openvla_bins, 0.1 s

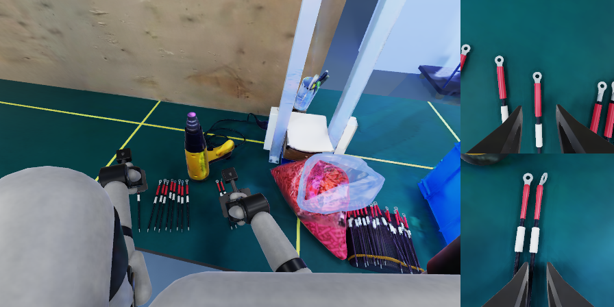R -1 162 788, -26 12 96, 93 -24 28, 17. L -330 108 789, -17 19 97, 96 -20 21, 31. Base. Camera 690, 2 -70 -71

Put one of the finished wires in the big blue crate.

128 129 129 128 128 128 46 128 128 128 128 128 128 92 128 128 128
